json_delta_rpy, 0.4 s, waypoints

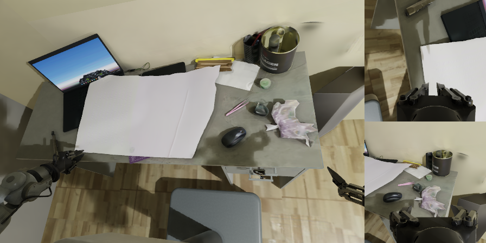R 300 -436 235, 74 33 -58, 41 -91 -1, 89. L 341 474 62, 59 3 -81, 80 -15 58, 19. Camera 157 -201 850, 37 27 -89, 9 -96 -26

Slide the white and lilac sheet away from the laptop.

{"left": {"position": {"x": -3.8, "y": -34.1, "z": -8.0}, "rotation": {"roll": -6.8, "pitch": -1.8, "yaw": 6.3}, "grip": 0.20}}
